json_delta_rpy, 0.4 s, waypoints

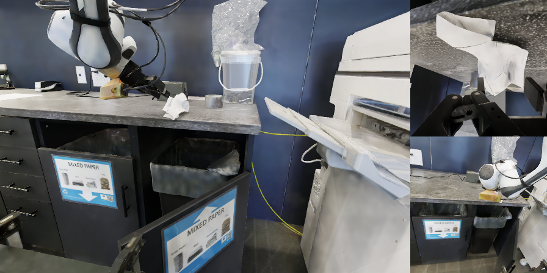R 696 75 74, 69 -47 -55, 47 87 -15, 52. Camera 13 -235 162, 93 20 -31, 22 -98 2

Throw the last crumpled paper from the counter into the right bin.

{"arm": {"position": {"x": 17.0, "y": -1.6, "z": -10.2}, "rotation": {"roll": -1.5, "pitch": -0.3, "yaw": -3.6}, "grip": 1.00}}
